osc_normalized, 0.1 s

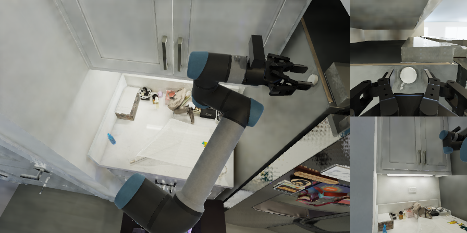R 398 -281 792, 0 -100 0, -100 0 0, 50. Camera -6 -2 1159, 53 8 -84, 15 -99 0

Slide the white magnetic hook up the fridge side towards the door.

[0.000, 0.032, 0.019, 0.000, 0.000, 0.000, -0.18]
